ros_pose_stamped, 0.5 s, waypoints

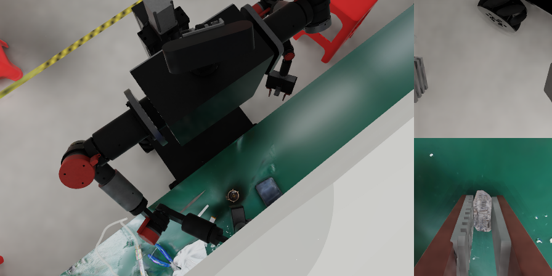R 451 -145 15, -1 0 -100, 89 -46 -1, 11. L 106 442 -321, 30 -17 -94, -84 -52 -17, 70. Base. Head -18 52. Camera 274 -152 1104, -14 10 -98, 58 81 0
right_pose: {position: {x: 0.4509, y: -0.1447, z: 0.0154}, orientation: {x: -0.854, y: -0.520, z: 0.005, w: 0.000}}
right_gripper: {position: 0.0108}
left_pose: {position: {x: 0.1056, y: 0.4420, z: -0.3213}, orientation: {x: 0.853, y: -0.492, z: 0.176, w: 0.001}}
left_gripper: {position: 0.0700}
base: {forward: 0.0000, left: 0.0000, turn_left: 0.000}
head: {pan: -0.313, tilt: 0.907}

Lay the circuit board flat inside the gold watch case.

right_pose: {position: {x: 0.4467, y: -0.1399, z: 0.0347}, orientation: {x: -0.844, y: -0.537, z: 0.001, w: -0.001}}
right_gripper: {position: 0.0000}
head: {pan: -0.313, tilt: 0.905}
